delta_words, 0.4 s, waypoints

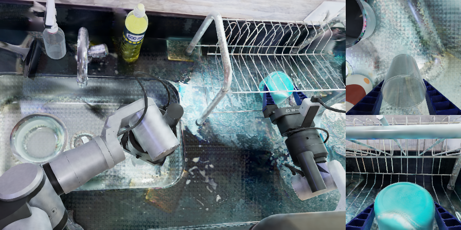R 503 789 398, -20 12 97, 98 0 20, 83. L 134 935 205, 10 99 4, 90 -7 -42, 60. Camera 1031, 22 92 33, 97 -23 0

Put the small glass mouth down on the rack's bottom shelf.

R right 1 down 9 near 9 tipaway 0 open 11 L left 19 up 75 near 2 tipaway 16 ccw 3 tipright 27 close 16
